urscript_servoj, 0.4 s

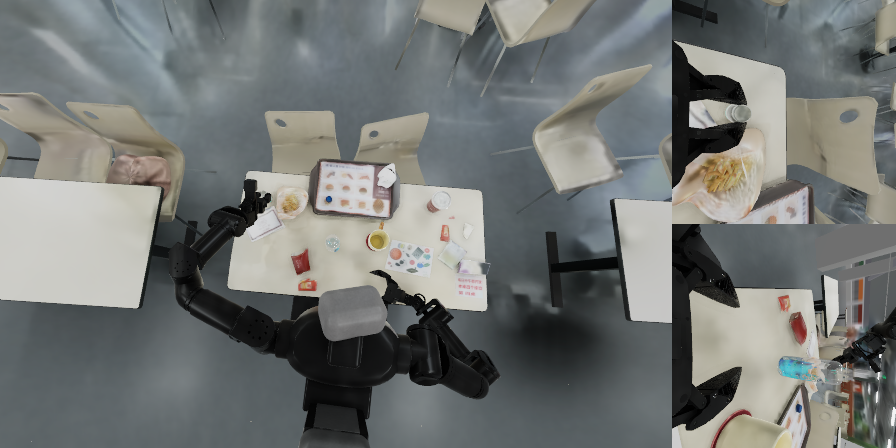R joints 30 -52 25 -107 -10 -18 30, 188 -89 51, 25 87 -43, 96 -28 1, 92. L joints -74 72 -102 -91 102 18 21, 532 423 90, 60 0 -80, 0 -100 0, 25. Camera 177 41 1452, 18 2 -98, 12 -99 0
servoj([0.5260, -0.9101, 0.4395, -1.8611, -0.1825, -0.3168, 0.5270]) # right
rq_move(0) # right
servoj([-1.2915, 1.2552, -1.7849, -1.5867, 1.7781, 0.3166, 0.3643]) # left
rq_move(185) # left

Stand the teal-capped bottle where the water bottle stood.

servoj([-1.3113, 1.2758, -1.7757, -1.6133, 1.7848, 0.3454, 0.3762]) # left
rq_move(255) # left
